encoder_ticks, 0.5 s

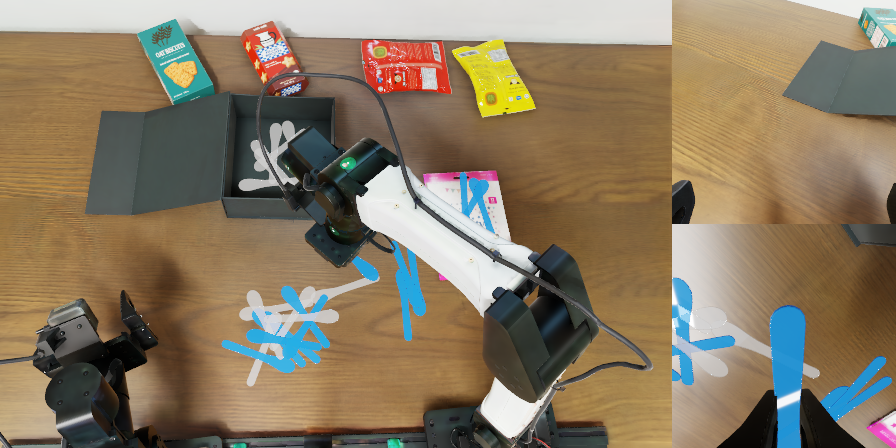R joints 37 107 85 -69 0 -6, 282 -49 117, -1 -1 -100, 68 -74 0, 11. L joints 11 1 7 -29 -3 -7, 211 304 135, 89 25 -39, 30 -95 8, 90. Camera 31 45 924, 33 -10 -94, -11 -99 7
2463,3269,3019,1264,2047,1981,11,2168,2059,2125,1716,2009,1967,90

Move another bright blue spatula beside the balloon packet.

2314,3327,3068,1270,2045,1975,0,2168,2059,2125,1716,2009,1967,90
